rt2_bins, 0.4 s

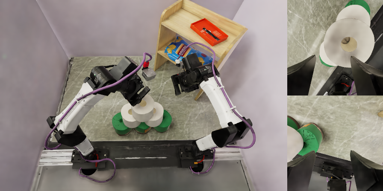R 276 -210 264, 38 13 -92, 30 -95 -1, 66. L 199 39 361, 34 -49 -80, -84 -54 -2, 67. Camera -164 27 976, 51 -4 -86, -3 -100 2

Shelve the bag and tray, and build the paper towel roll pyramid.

0 128 128 128 128 128 128 56 156 154 128 127 127 155 55
